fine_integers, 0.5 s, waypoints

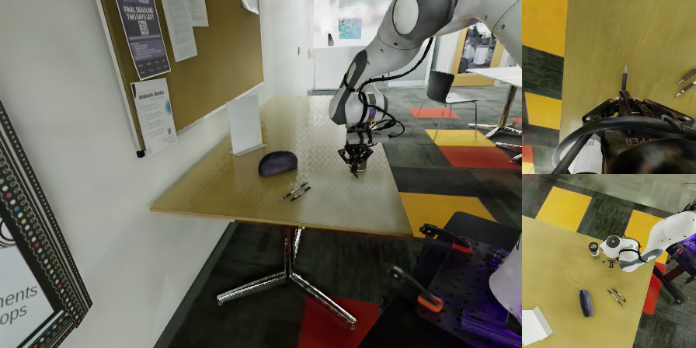R 553 -366 61, 0 0 -100, 70 71 0, 9. Camera 82 571 563, 66 -61 -45, -70 -71 -6
55311,-36614,6147,11863,29057,-41,918

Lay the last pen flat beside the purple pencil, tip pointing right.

60120,-31295,6128,2116,31343,42,3
